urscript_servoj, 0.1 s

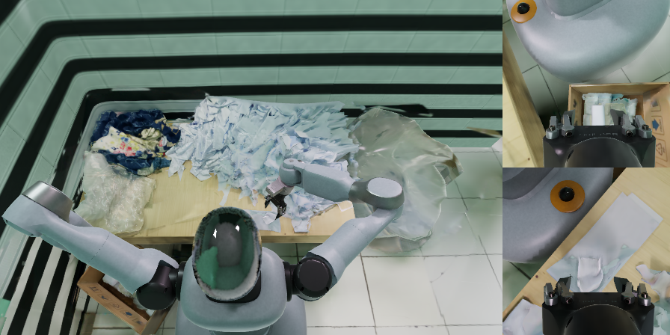R joints -153 -41 96 103 16 -8 -63, 377 -140 46, -16 21 -96, 79 61 0, 69. L joints 91 46 21 -117 2 -34 -5, 146 411 52, -7 -35 -93, -88 46 -11, 58. Camera -177 -46 1306, 54 0 -84, -2 -100 0
servoj([-2.6654, -0.7077, 1.6687, 1.7998, 0.2831, -0.1424, -1.1026]) # right
rq_move(83) # right
servoj([1.5916, 0.8080, 0.3622, -2.0374, 0.0324, -0.5943, -0.0820]) # left
rq_move(110) # left

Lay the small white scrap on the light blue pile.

servoj([-2.6958, -0.7406, 1.6243, 1.7905, 0.2784, -0.1506, -1.0384]) # right
rq_move(85) # right
